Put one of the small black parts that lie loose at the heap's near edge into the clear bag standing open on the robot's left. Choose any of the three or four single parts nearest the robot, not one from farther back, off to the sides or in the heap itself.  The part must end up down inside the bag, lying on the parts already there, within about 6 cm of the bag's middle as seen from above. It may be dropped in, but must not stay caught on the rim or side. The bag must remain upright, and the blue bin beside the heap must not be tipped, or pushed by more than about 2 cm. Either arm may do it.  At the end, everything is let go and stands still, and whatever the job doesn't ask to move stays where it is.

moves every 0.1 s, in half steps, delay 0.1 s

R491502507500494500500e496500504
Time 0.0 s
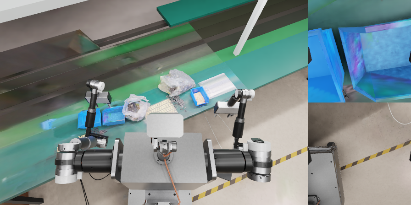C559 R612797394500600502600500497082e623785332 L403797414501600503600499499082e395781345

R472512522500480502500e489498513 L496502500
R439518544498462504500e474494528 L496502500
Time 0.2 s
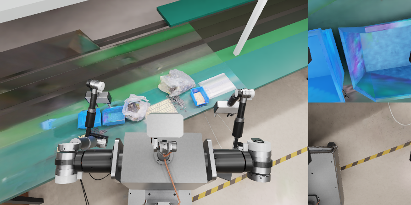C559 R611798395499600502600501500082e622785333 L403797414501600503600499499082e395781345

R409524559498444504500e461488543
R387526570500432504500e452484551
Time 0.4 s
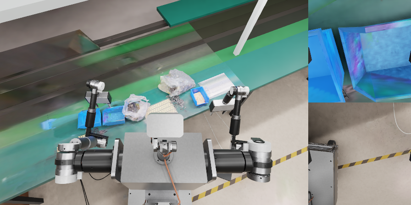C559 R603800401497600501598503517082e618784336 L403797414501600503600499499082e395781345

R370526571500426502500e446478556
R365526566500424498500e444474558
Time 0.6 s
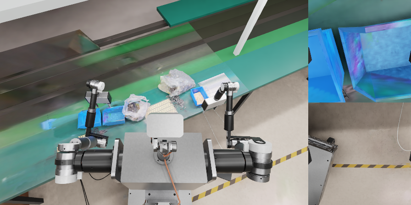C559 R590802409495600500590504543082e612782342 L403797414501600503600499499082e395781345

R371524559502426496500e446470554
R386520548502432496500e450470548
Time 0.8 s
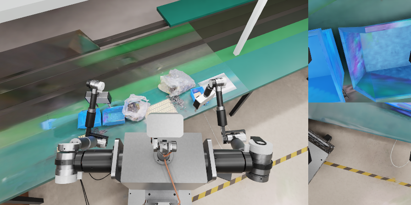C559 R575804416496600500574503567082e606779348 L403797414501600503600499499082e395781345

R405518537502442494500e457472541
R432516527500456494500e468478530
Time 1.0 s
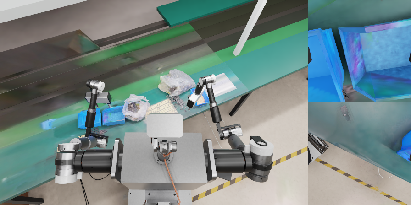C559 R563806420497600500556502583082e601776353 L403797414501600503600499499082e395781345

R463512513500476496500e483486517
R490506503500492498500e498496504
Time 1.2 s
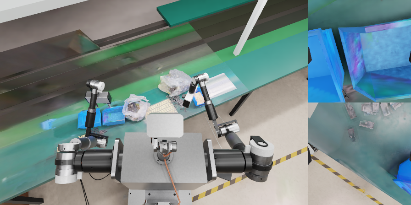C559 R556807423498600500543500590082e598774356 L403797414501600503600499499082e395781345

R504506498
R508506499
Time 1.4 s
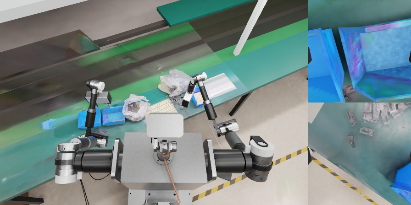C559 R555807424498600501542500591082e597773357 L403797414501600503600499499082e395781345

R508506499
R508504499
R506504500
R502504500
hold
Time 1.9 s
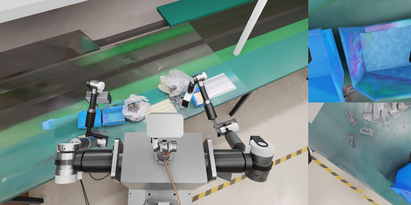C559 R555807423499600500541500591082e597773357 L403797414501600503600499499082e395781345

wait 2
R507528492e507512484
R516578475500498500500e522536453
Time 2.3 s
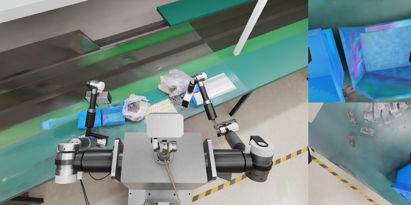C559 R555809423499600500541500591082e598774356 L403797414501600503600499499082e395781345

R519590465e524540446
R512548477e512522469
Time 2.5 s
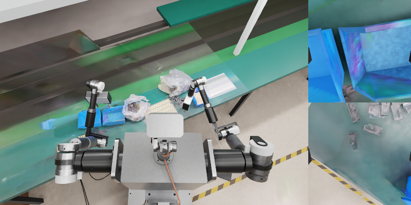C559 R557817420499600500541500591082e600777352 L403797414501600503600499499082e395781345

R502510494
hold
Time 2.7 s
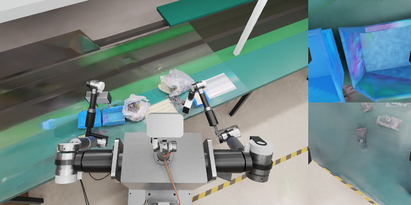C559 R558821418499600499540501591082e601779349 L403797414501600503600499499082e395781345

hold
hold
R500506500500500500481
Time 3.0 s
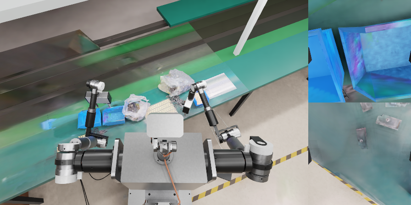C559 R558821418499600500540501591082e601779349 L403797414501600503600499499082e395781345

R500512500500504500481
R500514500500506500475
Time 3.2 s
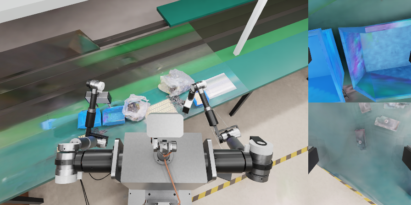C559 R558822419499600500541500591067e601780348 L403797414501600503600499499082e395781345

R500516500500504500480
R500516500500504500473
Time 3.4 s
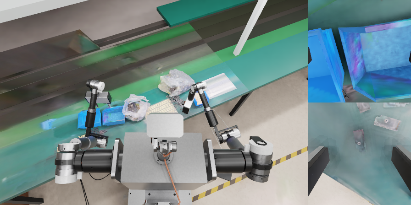C559 R558823419499600500542500591049e601780348 L403797414501600503600499499082e395781345

R500514500500504500478
R500514500500502500493
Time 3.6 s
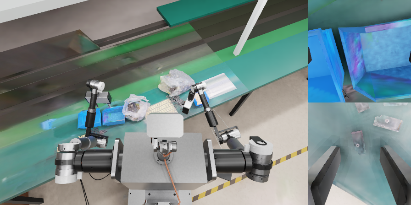C559 R558825419499600500544500590029e601780347 L403797414501600503600499499082e395781345

R500512500
R500510500
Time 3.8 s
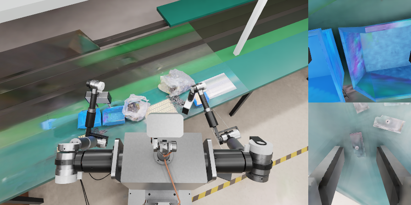C559 R558826419499600500544500590026e601781347 L403797414501600503600499499082e395781345

R500508500
R500506500500500500474
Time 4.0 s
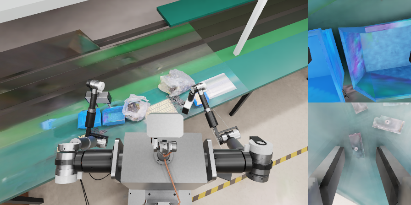C559 R558826419498600500545500589025e601781347 L403797414501600503600499499082e395781345

R500502500500500500475
R501508492498500498491
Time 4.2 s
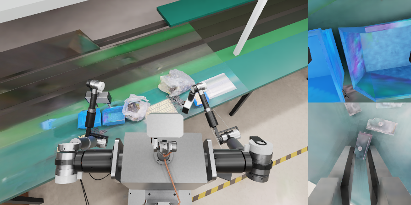C559 R558826420498600501545499589009e601781347 L403797414501600503600499499082e395781345

R500500496500500500491
R500502498500500500491
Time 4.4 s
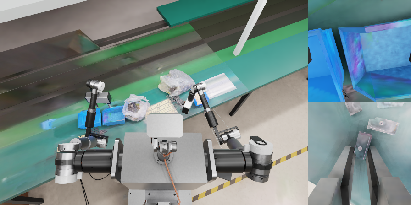C559 R558826420499600502545499589009e601781347 L403797414501600503600499499082e395781345

R500494498
R500484498
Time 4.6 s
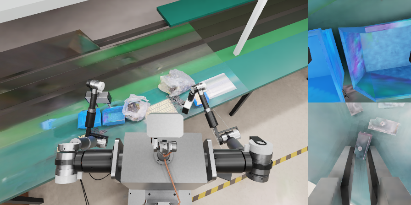C559 R558826420499600501545499589009e601781347 L403797414501600503600499499082e395781345

R500476500
R500472502
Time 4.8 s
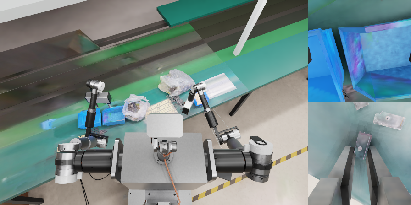C559 R558825419499600500545500589009e601781347 L403797414501600503600499499082e395781345

R500470502
R500470500
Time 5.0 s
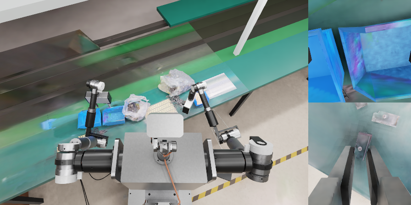C559 R559822419500600500545500589009e601780348 L403797414501600503600499499082e395781345

R498472500
R500472502
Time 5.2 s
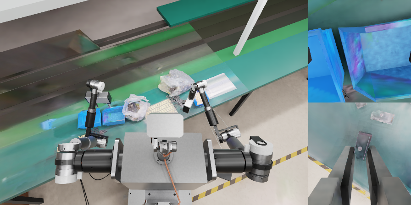C559 R559819419500600500545500589009e600779349 L403797414501600503600499499082e395781345

R500472502
R500472502
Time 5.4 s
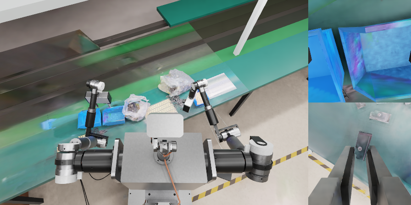C559 R559816419500600500545500589009e600778350 L403797414501600503600499499082e395781345

R498480500
R498492500
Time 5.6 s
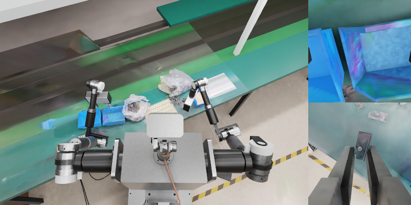C559 R559814419500600500545500589009e600778351 L403797414501600503600499499082e395781345

hold
hold
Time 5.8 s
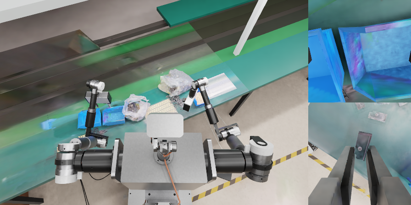C559 R558813419500600500545500589009e600778351 L403797414501600503600499499082e395781345

hold
R482496503502502500491e490498501
R429486505510504505491e466496503
R361468504517506513491e436494501
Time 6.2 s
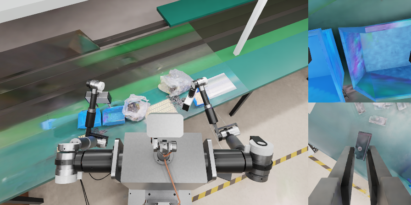C559 R555812419499600502546499589009e598777351 L403797414501600503600499499082e395781345

R308446496523508520491e410488499
R273424481526510526491e394482496
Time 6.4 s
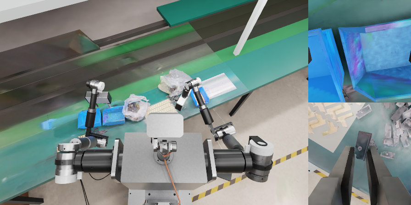C559 R538808420493599510550495586009e590777351 L403797414501600503600499499082e395781345

R258408462526510530491e388478490
R267396447522508534492e393474486
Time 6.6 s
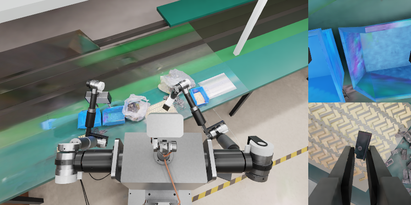C559 R514800417484597520555492583009e580775351 L403797414501600503600499499082e395781345

R296396439518506533492e405474483
R344414442514504527492e429478483
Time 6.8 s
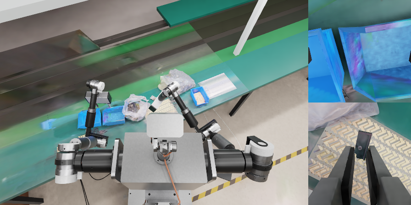C559 R490789412473592527559493581009e569772349 L403797414501600503600499499082e395781345

R405444459509502517492e457486489
R463478481502500506492e482494495
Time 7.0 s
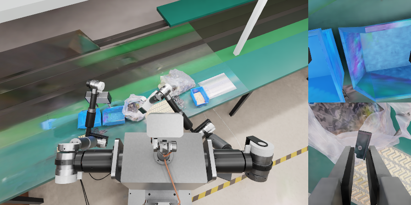C559 R476781406465588532560495580009e562770348 L403797414501600503600499499082e395781345

R494496496
hold
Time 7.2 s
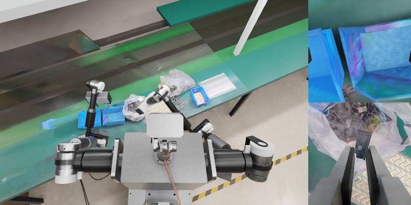C559 R473779404463587533560495580009e561769347 L403797414501600503600499499082e395781345

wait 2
R489512507e498500498
R464544521e492498497
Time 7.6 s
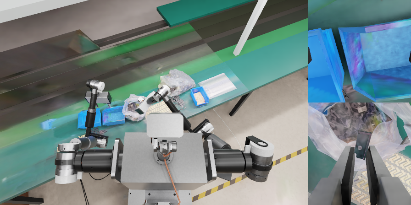C559 R473779405463587533560496580009e560769347 L403797414501600503600499499082e395781345

R441580534e486496495
R437600537e482494493
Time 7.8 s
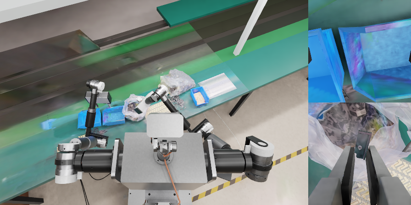C559 R468785409463587533561496579009e560769347 L403797414501600503600499499082e395781345

R448598530e482496493
R469568518e488498495
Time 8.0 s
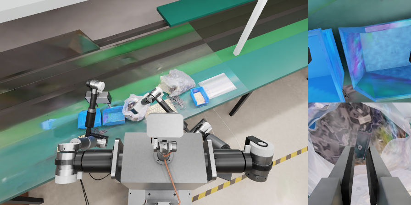C559 R462796413463587533561496579009e558768346 L403797414501600503600499499082e395781345

R490528505e496500498
R498506500
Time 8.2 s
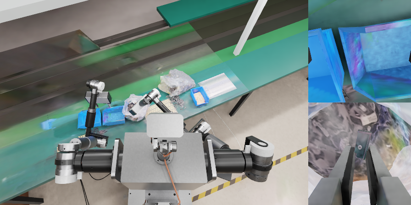C559 R459802414464588532561496579009e557768346 L403797414501600503600499499082e395781345

hold
hold
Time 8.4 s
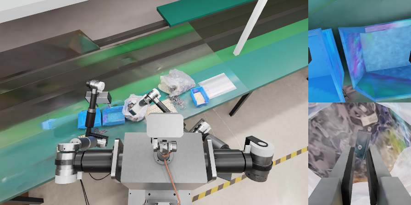C559 R459802414464588532561496579009e557768346 L403797414501600503600499499082e395781345

hold
R500500500500500500522
R500500500500500500522
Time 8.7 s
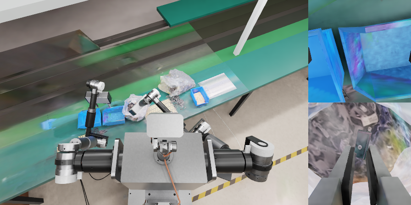C559 R459802414464588532561496579015e557768346 L403797414501600503600499499082e395781345

R500500500500500500508
hold
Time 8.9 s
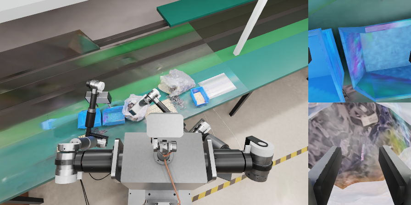C559 R459802414464588532561496579030e557768346 L403797414501600503600499499082e395781345

hold
hold
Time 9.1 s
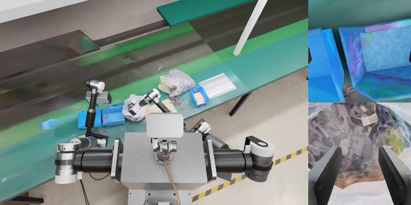C559 R459802414464588532561496579030e557768346 L403797414501600503600499499082e395781345

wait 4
R504484494e502502500
R517444483e504500504
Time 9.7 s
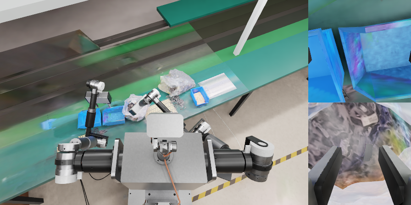C559 R459802414464588532561496579030e557768346 L403797414501600503600499499082e395781345

R530404470e505498508
R541388465e505496510
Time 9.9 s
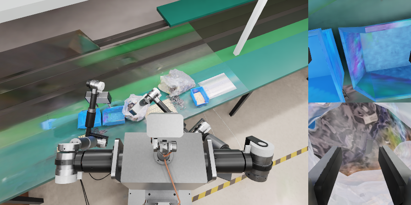C559 R461794411464588532560495580030e557768346 L403797414501600503600499499082e395781345

R545400465e505496508
R532434476e504498504
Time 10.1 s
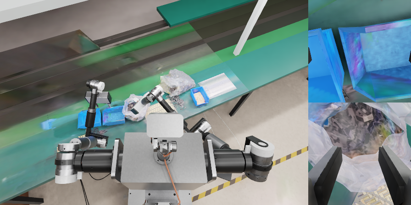C559 R466783407464588532560495580030e557767347 L403797414501600503600499499082e395781345

R513474491e502500502
R502496498
